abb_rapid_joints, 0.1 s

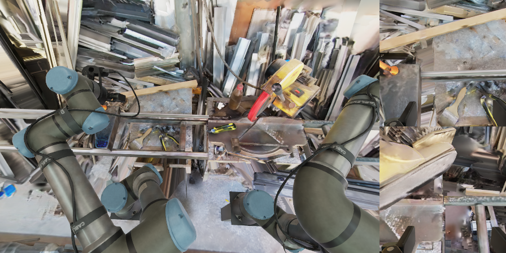R joints -130 -84 -92 -74 107 -37, 376 -690 419, 47 0 -88, 0 -100 0, 88. L joints -51 -53 -113 -83 73 36, 373 337 403, 48 -2 -88, -1 -100 2, 88. Camera -101 -21 1034, 49 2 -87, 4 -100 0
T_ROB_R: MoveAbsJ [-129.6,-84.2,-91.6,-73.7,107.4,-36.8], vmax, fine, tool0;
T_ROB_R: g_MoveTo 87.6;
T_ROB_L: MoveAbsJ [-51.1,-52.5,-113.3,-82.8,73.1,35.7], vmax, fine, tool0;
T_ROB_L: g_MoveTo 87.6;

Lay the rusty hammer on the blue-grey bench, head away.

T_ROB_L: MoveAbsJ [-65.0,-50.5,-117.9,-77.7,79.0,22.2], vmax, fine, tool0;
